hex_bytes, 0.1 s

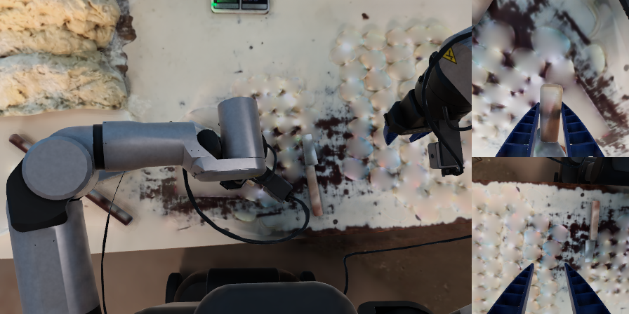R 323 690 178, 3 98 -19, -99 1 -13, 43. L 18 833 132, 4 100 -3, -57 -1 -82, 29. Camera 892, 0 98 20, 100 0 0

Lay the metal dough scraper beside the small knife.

80080080080080080093A8918058137F080096DFFF
